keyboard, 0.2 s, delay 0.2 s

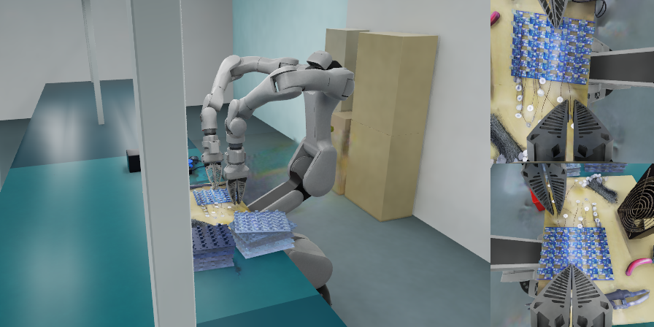R -137 785 1834, 11 91 -41, -97 -1 -26, 0. L -38 782 1673, 1 100 0, 93 -1 37, 12. Camera 809, 0 34 94, 100 0 0

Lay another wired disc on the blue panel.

R> a2 r10 w3 L> a1 s22 e4
